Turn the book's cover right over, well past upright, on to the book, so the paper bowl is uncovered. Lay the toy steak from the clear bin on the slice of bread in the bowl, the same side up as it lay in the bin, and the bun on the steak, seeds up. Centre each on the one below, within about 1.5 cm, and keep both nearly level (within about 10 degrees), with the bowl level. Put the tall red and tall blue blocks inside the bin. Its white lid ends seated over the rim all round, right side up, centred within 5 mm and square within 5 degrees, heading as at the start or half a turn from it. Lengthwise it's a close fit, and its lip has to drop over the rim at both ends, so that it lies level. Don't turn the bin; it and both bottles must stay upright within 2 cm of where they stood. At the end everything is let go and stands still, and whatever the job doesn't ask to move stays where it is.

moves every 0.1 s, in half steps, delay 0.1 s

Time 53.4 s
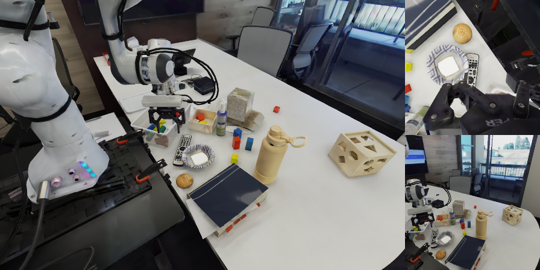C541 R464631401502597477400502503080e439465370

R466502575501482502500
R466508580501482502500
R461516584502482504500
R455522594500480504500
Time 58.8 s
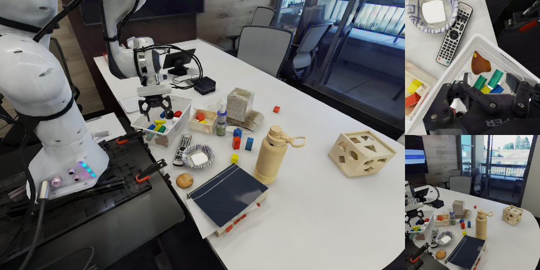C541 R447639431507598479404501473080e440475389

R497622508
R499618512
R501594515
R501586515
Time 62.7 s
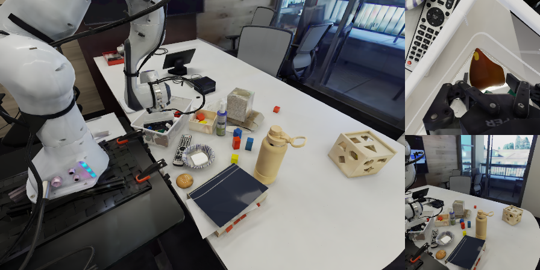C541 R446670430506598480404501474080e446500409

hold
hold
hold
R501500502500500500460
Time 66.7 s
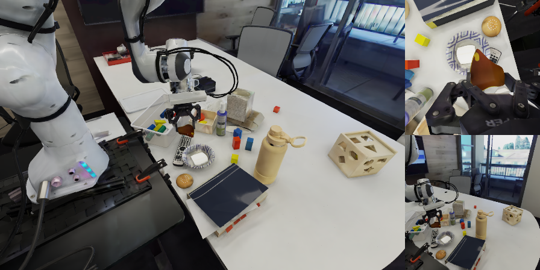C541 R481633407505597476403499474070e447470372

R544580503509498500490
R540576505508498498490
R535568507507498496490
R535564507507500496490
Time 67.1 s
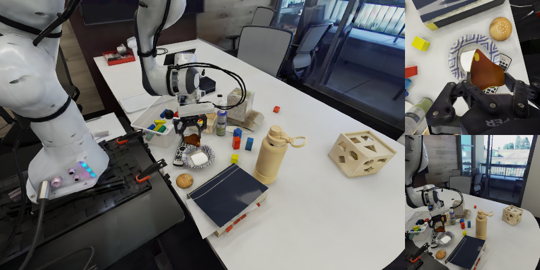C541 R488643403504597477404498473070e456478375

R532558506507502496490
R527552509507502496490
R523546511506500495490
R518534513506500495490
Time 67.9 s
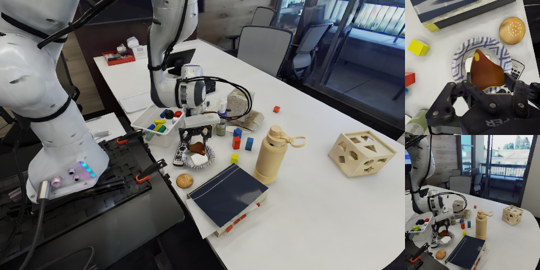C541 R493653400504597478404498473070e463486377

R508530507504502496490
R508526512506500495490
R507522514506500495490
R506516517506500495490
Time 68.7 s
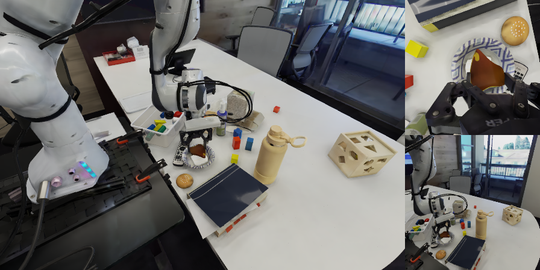C541 R493656399504597478404498473070e464488378

R502510508
R502506504
hold
hold
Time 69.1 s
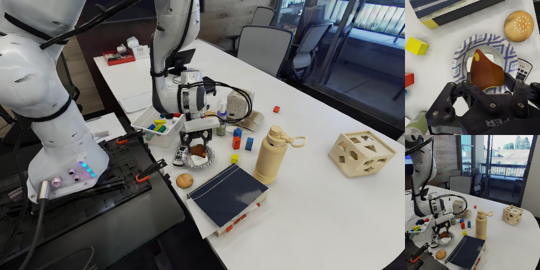C541 R494657401506598480404500473070e464490380

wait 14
R505510502
R512522505
R513524507
R512534505
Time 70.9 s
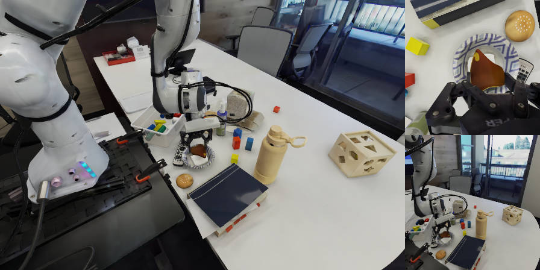C541 R494658401506598480404501474070e465490381

R509542504
R506546504
R506546504
R507540505
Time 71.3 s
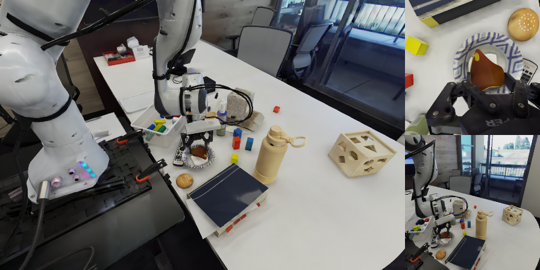C541 R495660401506598480404500474070e466493381

R504536503
R501532502
R496532500
R498528501
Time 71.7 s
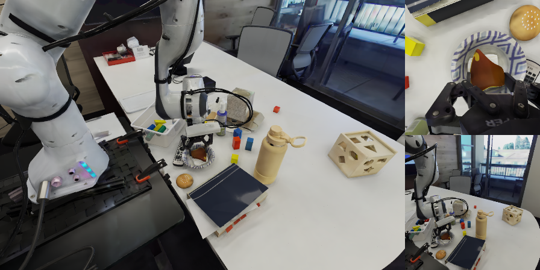C541 R494663400505598480403500474070e467495382

R500524504
R504520504
R505518506
R506516504
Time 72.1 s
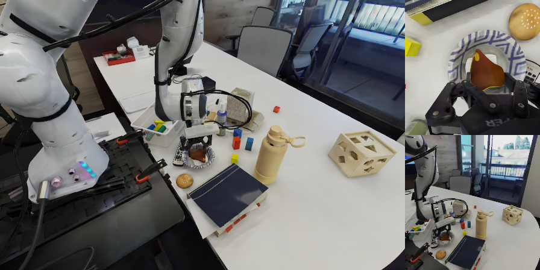C541 R494665400505598480403500474070e467496383

R504514504
R502512504
R501506502500498500514
R500502500500500500506
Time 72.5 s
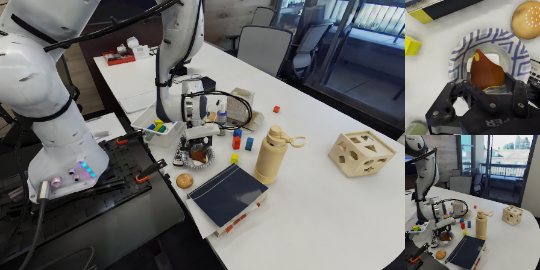C541 R494666401506598480404500474070e468498385

R502498499500500500506
hold
hold
hold
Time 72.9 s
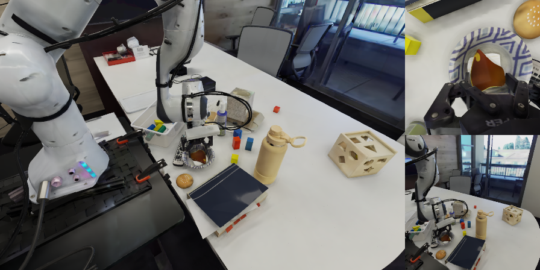C541 R494667401506598480404500473076e468498385

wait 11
R497498499
R496498497
R496498497
R496498497
R496498497
hold
hold
hold
hold
hold
R494480496
R487458493
R489434483498504501507
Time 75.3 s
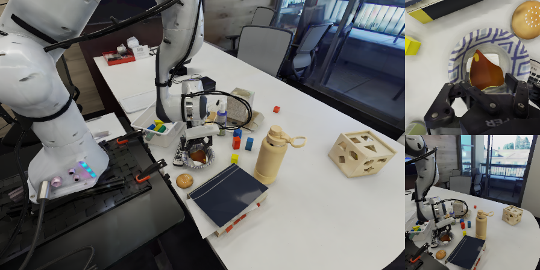C541 R494666401506598480404500474076e468498385

R492414475496510500507
R486432449491524500506
R477456427487536502500
R464482411486546503500
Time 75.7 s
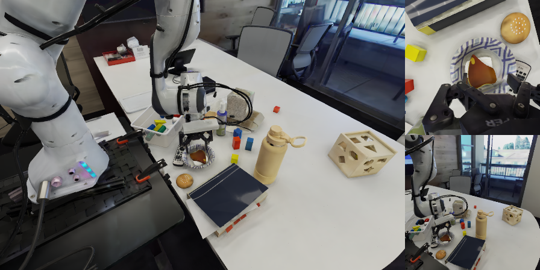C541 R493657397505598478402500480083e465489379

R457500405483550502500
R470504430487540500500
R471506432487540500500
R475504436488540499500
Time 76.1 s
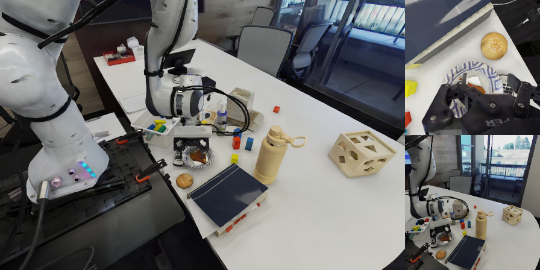C541 R488656385499596473400498498083e464487376

R479504441488536499500
R483502444488534499500
R486502449490530498500
R488502454490528498500
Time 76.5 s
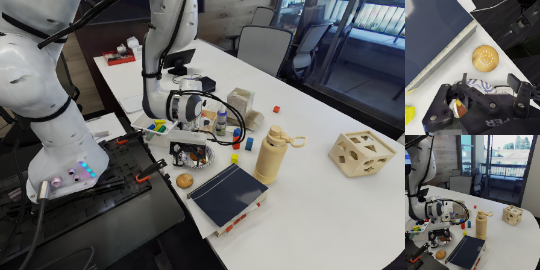C541 R483657376493595469401498516083e465487375

R489502461490524498500
R493502468492520497500
R496502475493518499500
R497502477495516498500
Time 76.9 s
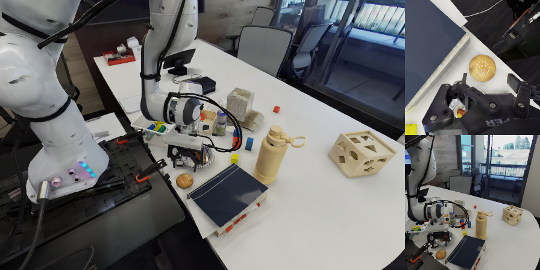C541 R481657371490594467403498525083e465486374

R498502479495516498500
R497502477493516499500
R498504479495514498500
R503502483495512498500
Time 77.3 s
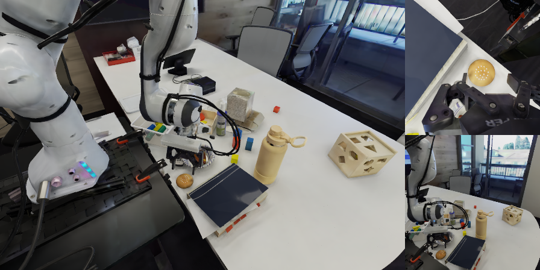C541 R480657369488593466405499530083e465486373

R504502487495508498500
R505502493496508497500
R505502493496506497500
R506502495496506497500
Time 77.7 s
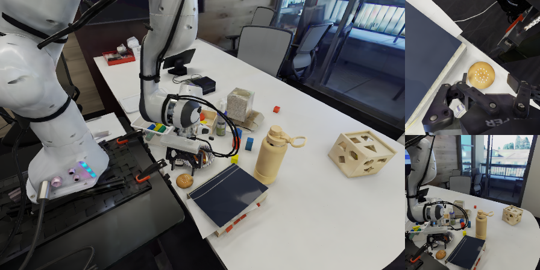C541 R479657367487593466405499532083e465486373

R506502495496506497500
R505502497
R506504499
R504504500
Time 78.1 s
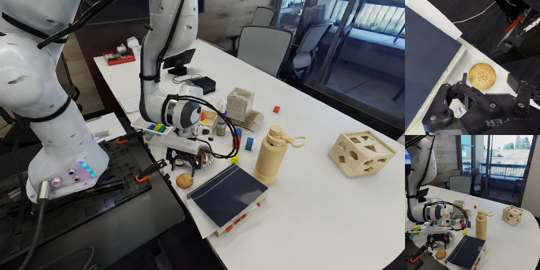C541 R480657367487593465406500534083e465486373

R504504503
R504504503
R503504501
R504504498
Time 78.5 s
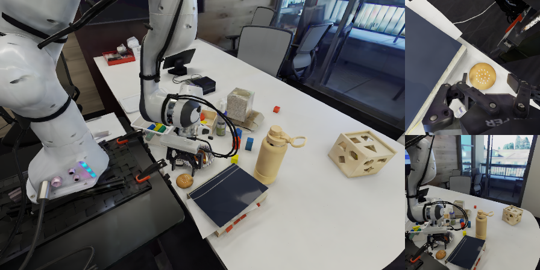C541 R480657367488593465406501535083e465486374

R504504498
R502504499
R502504499
hold
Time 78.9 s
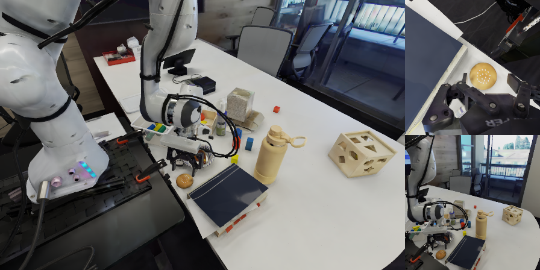C541 R480657367488593464406501535083e465487374

hold
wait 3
R505516502
R513532503
R513532503
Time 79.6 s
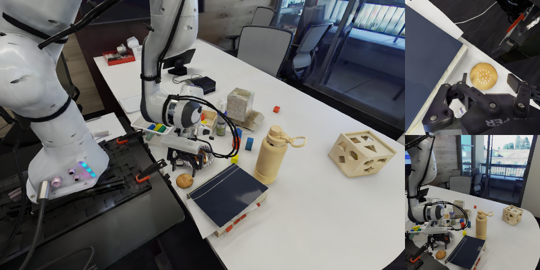C541 R480658367488593464406501535083e466488375

R508540503
R504542503
R502542504
R503540505
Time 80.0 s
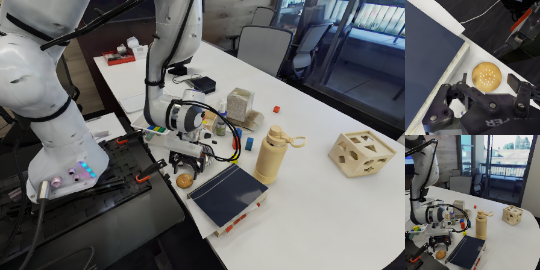C541 R481662366487592463406500534083e468492376

R504532507
R502526508
R497522508
R495522507
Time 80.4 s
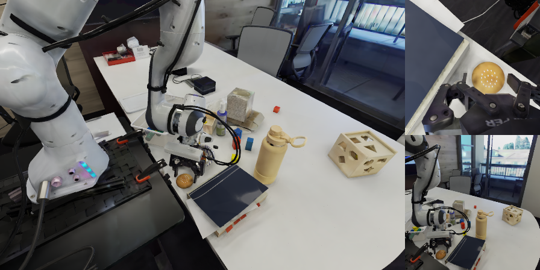C541 R481666366486592463406500535083e470496378

R492522506
R494520505
R498514505
R501510506
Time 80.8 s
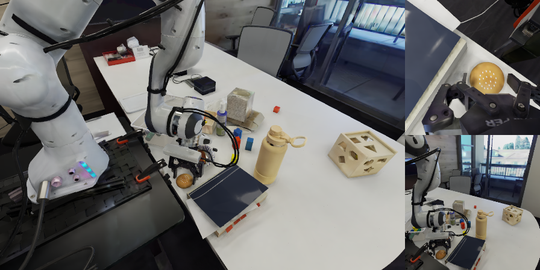C541 R480669366486592463406500535083e471498379

R504506507
R504504507505498497500
R501504506
R500502504
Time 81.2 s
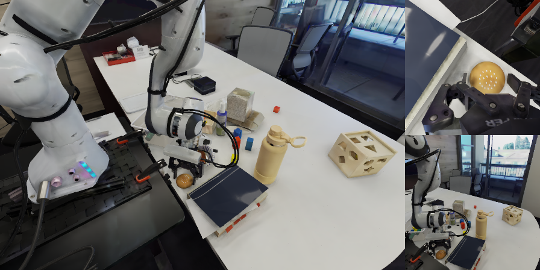C541 R480669366487592463406500535083e471499380

hold
hold
hold
hold
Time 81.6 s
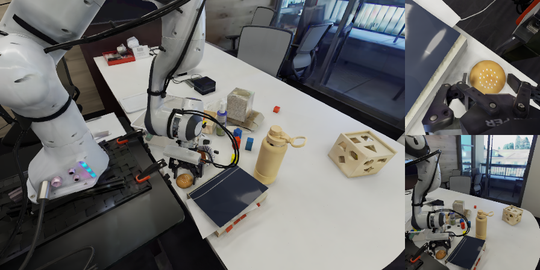C541 R480670367488593465406501534083e471499380

hold
hold
R497498499500500500460
R497498499500500500460
R497498499500500500460
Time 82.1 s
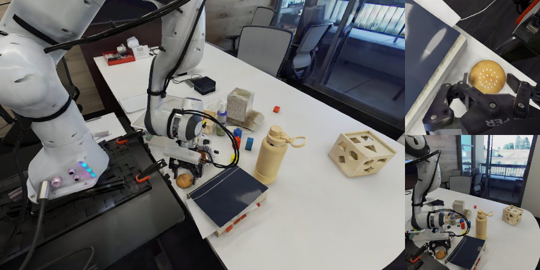C541 R480670367488593465406501534077e471499380

R497498499501500502460
R497498499501500502460
R497498499501500502460
hold
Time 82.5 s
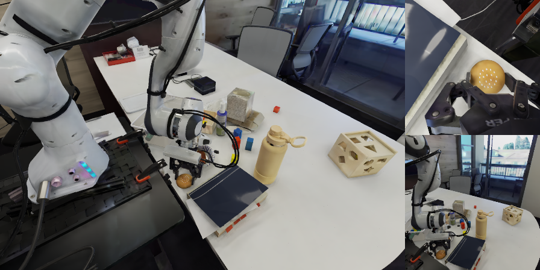C541 R480670367488593464406501534072e471499380

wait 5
R492482497
R485464496
R488424499
R496386504
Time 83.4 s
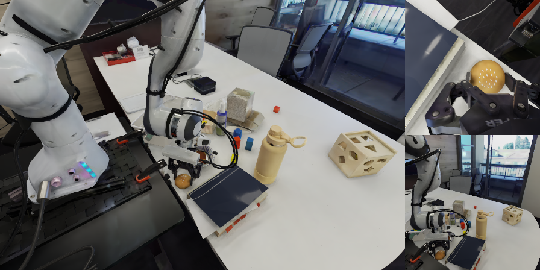C541 R479669366487593465406500535072e470497379

R517366525
R533360539
R543392559
R545430572
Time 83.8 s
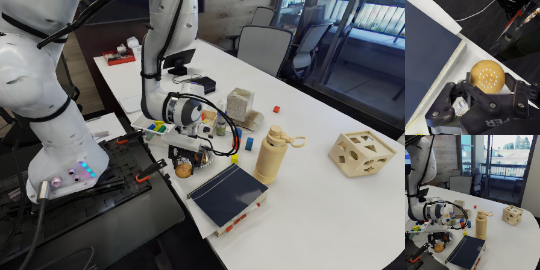C541 R481654371487593466406499534072e465485372

R541464578
R530486556
R537504560
R542512566
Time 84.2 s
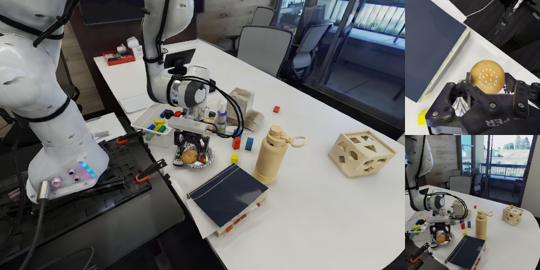C541 R487647380488593466406500534072e460480371

R548520579
R550538587
R548552583
R539556570495500503490
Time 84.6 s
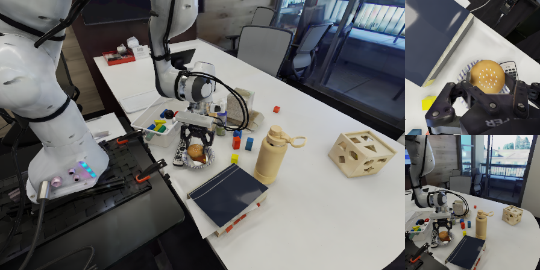C541 R493648390489594467406501534072e462483373

R527564549495500503490
R516564532494502501490
R509554522494502501490
R508548516494502501490
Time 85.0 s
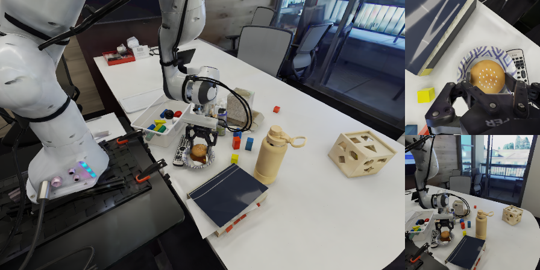C541 R496654396488594467406499533072e466490377

R509542513493502499490
R509538513495502498490
R508536512495502498490
R509530513494502496490
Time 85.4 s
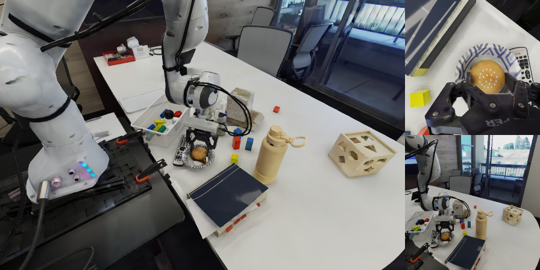C541 R496659396486593466406498533072e469494378

R505528511496502496490
R500526509496502496490
R497526508496502496490
R501522511497502495490
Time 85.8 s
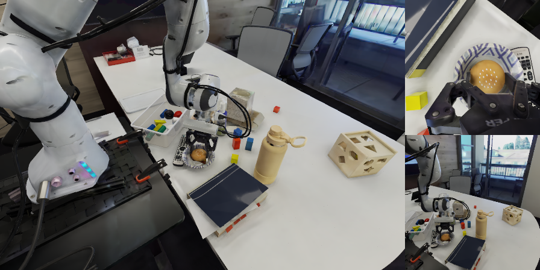C541 R495661395486593465406498533072e469496379

R504520512497502495490
R506516513497502495490
R508514512497502495490
R508514512497502495490
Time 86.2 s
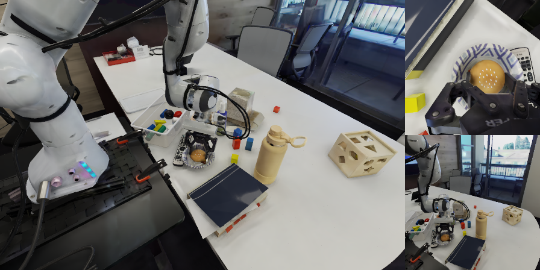C541 R494662395486593465406498533072e470496380

R508514512497502495490
R506512513497502495514
R504510509498500496508
R503506505499500498508
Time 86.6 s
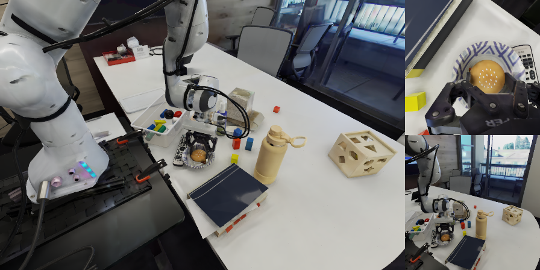C541 R495663396487593464406500534074e469497381

R503502501
hold
R501500497
R499498498
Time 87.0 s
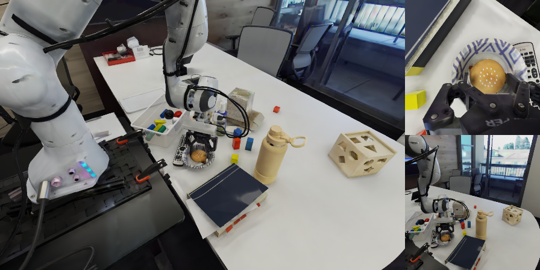C541 R496664397488592464406501534079e469498383

hold
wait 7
R492474497
R486450494
R518426504504502500500
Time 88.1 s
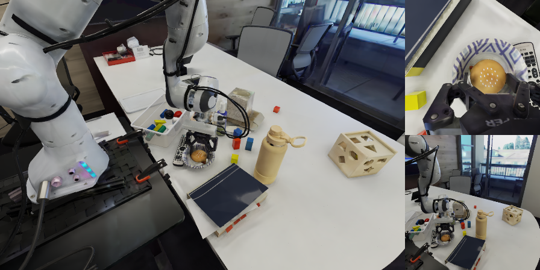C541 R496664397488593464406501534079e469497382

R549408513505502497500
R574418519508504498484
R581436520508506498484
R583458523506506499486
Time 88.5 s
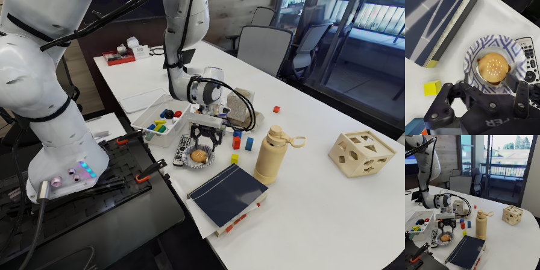C541 R504654400490595469407502536072e468492378

R558478518
R558486522504504503500
R563492529506504504500
R577494533508504503500
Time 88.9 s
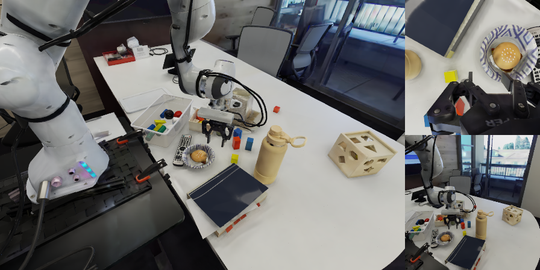C541 R515650403492596474408503539063e469491374

R587496535508504503491
R589498536508506503491
R589498539510506502493
R589500539510506502500
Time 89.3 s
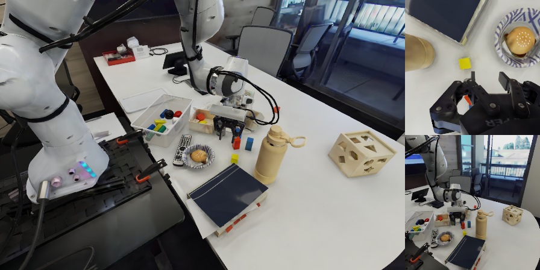C541 R528647407494598480409503542054e471494372

R589500539510504502500
R587500539508504503500
R561502532506502504500
R552504532504502504500
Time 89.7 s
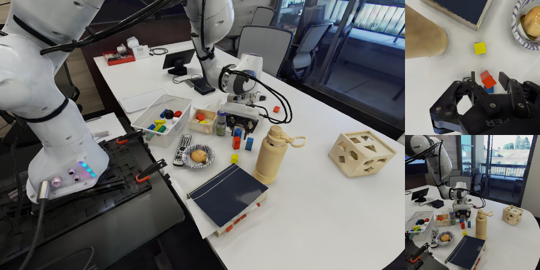C541 R542645411496599485411503545054e475499371

R545504531504502504500
R544504530504502504500
R538502528504502504500
R531504522505502506500
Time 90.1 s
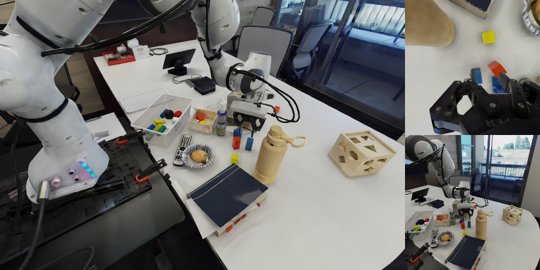C541 R550645414498599488411503546054e477503371

R523504520504500507500
R518506518504500507500
R513506518501500506500
R512506519501500506500
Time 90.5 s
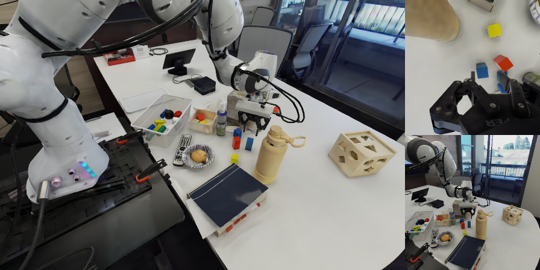C541 R555644416498600491412503548054e478505370

R510504520501498506500
R510504520501498506500
R504504516501498506500
R498506514501498506500
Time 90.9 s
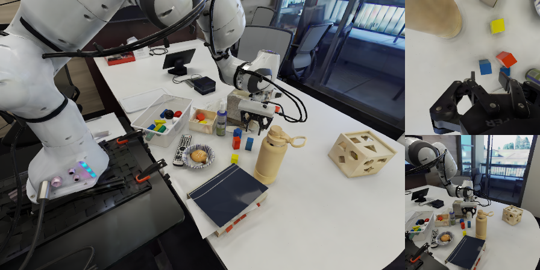C541 R558644417499600492412503548054e479507371

R495506512501498506500
R492506511500498509500
R492506511500498509500
R490506512499498507500
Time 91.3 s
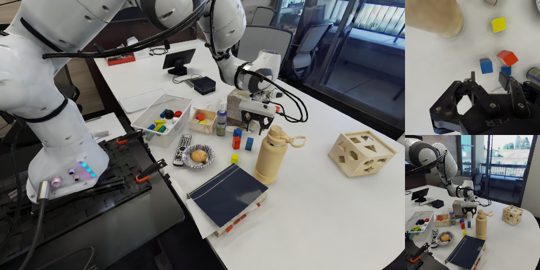C541 R558644417498600492412503548054e479508371

R494504510
R495504507
R497502504
hold
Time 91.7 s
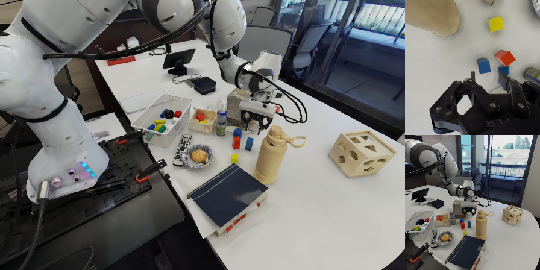C541 R557645418496600492412500548054e479509371

hold
hold
hold
hold
